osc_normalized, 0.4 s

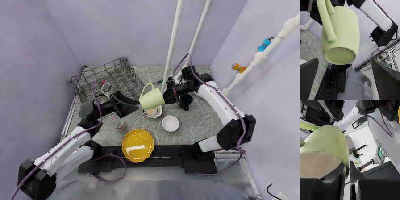R 198 -64 312, -17 94 -31, -21 -34 -92, 6. L 167 58 335, 30 -92 25, -70 -3 71, 89. Camera -123 6 855, 52 -2 -86, -1 -100 2

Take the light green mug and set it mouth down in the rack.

[0.002, 0.001, 0.000, 0.001, -0.004, 0.000, 1.00, 0.002, -0.001, -0.003, 0.000, 0.001, 0.002, -1.00]
